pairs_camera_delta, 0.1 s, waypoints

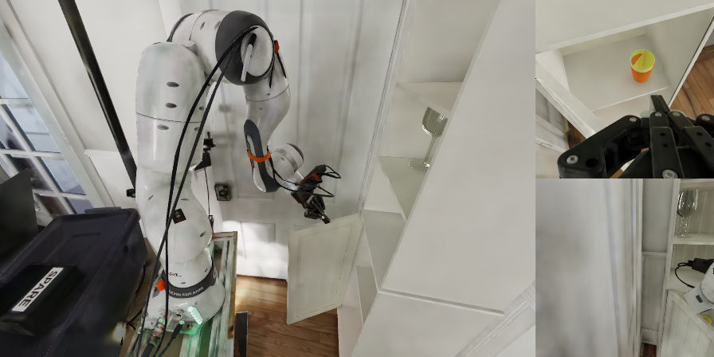R 219 156 798, 66 75 4, -51 49 -71, 0. Camera 355, -4 -85 -53

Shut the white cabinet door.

position x=-10 y=-26 z=+43 rotation rx=+0.6 ry=+0.8 rz=+3.5 grip=+1
